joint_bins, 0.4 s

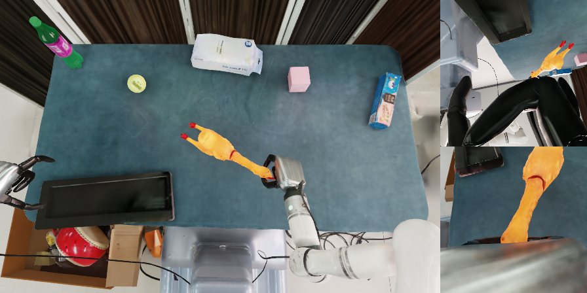R joints 67 -82 8 -117 -2 81 -24, 410 -129 122, 11 71 -69, 98 -20 -6, 24, tips -15 96 116, -31 118 140, -31 76 88, -43 82 70, -59 83 59. L joints -27 -40 9 -66 109 72 -68, 369 449 268, -4 -76 -65, 97 -18 16, 104, tips 31 65 137, 45 159 139, 41 79 87, 54 82 72, 65 80 56. Camera 300 -8 899, 25 2 -97, -1 -100 -2

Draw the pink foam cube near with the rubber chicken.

108 143 118 125 112 124 139 0 128 128 128 128 128 128 128 128 128 128 128 128 128 128 128 128 128 128 128 128 128 128 255 128 128 128 128 128 128 128 128 128 128 128 128 128 128 128
